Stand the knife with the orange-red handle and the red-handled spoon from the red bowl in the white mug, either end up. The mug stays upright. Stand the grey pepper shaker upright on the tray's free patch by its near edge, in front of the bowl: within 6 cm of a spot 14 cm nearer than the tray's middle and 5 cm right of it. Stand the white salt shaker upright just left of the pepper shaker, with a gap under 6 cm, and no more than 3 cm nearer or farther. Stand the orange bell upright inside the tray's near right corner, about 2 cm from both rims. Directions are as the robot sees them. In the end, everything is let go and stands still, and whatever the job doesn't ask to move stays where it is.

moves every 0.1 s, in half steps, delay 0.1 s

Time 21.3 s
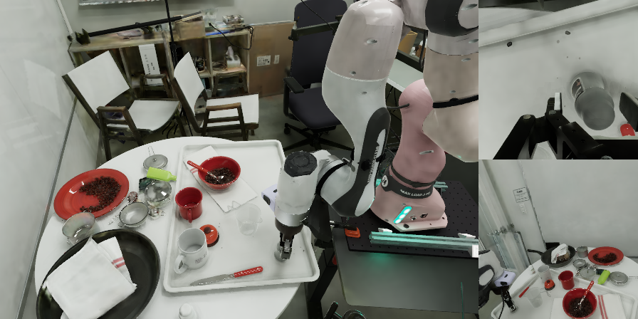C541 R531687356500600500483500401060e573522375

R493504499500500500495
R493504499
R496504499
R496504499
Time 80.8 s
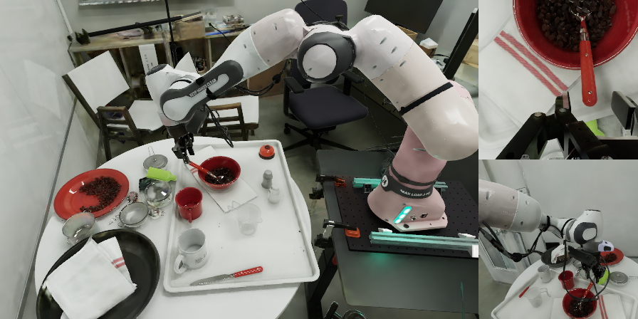C541 R453671440517598496477500403045e549561413

R504498498
R504498498
R504498498
R504498498
R504498498
R504498498
R504498498
R504498498
R504496498
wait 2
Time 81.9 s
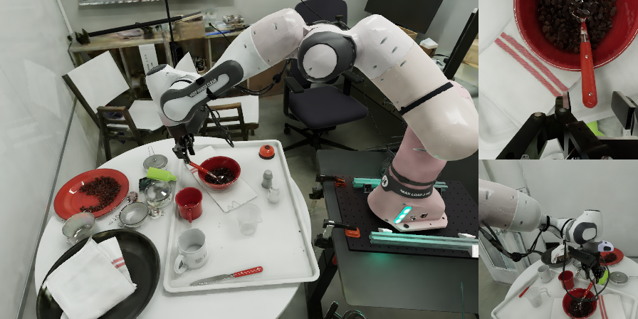C541 R453671440517598496477500403045e549560412

hold
hold
hold
R497502500
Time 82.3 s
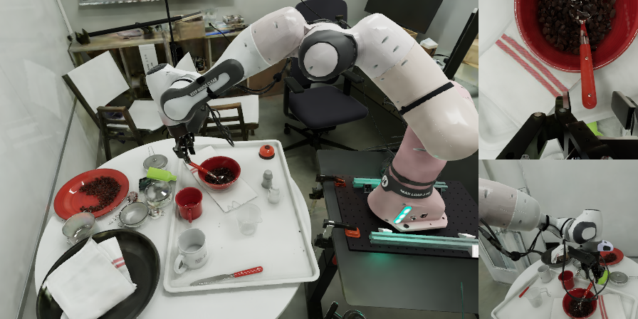C541 R454670440518598496477500403045e549560412

R497502500
R498510499499498502500
R500520497499496502500
R500528497
R500532497
R497530500
R496530502
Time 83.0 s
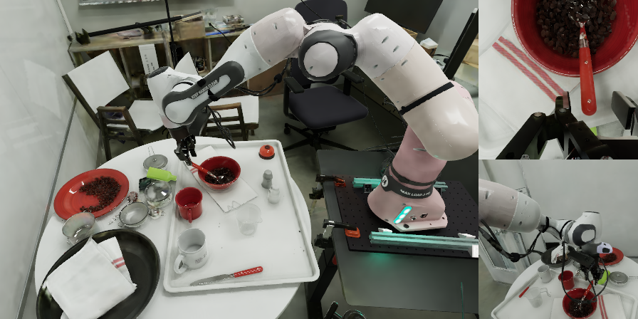C541 R455672439518598496478500403045e549560412

R493530502
R493532502
R493530502
R492530503
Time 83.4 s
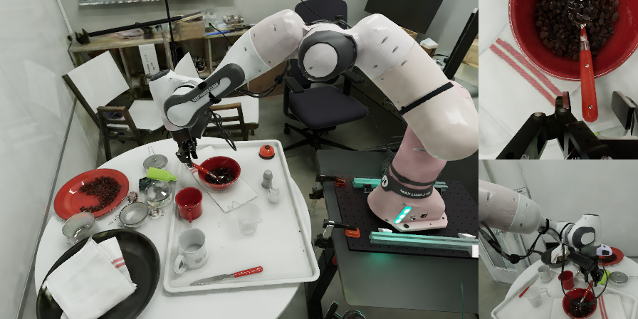C541 R456675439518598496478500403045e549560412

R490526502500496503495
R489522504500496503495
R489520504500496503492
R489516504500496503495
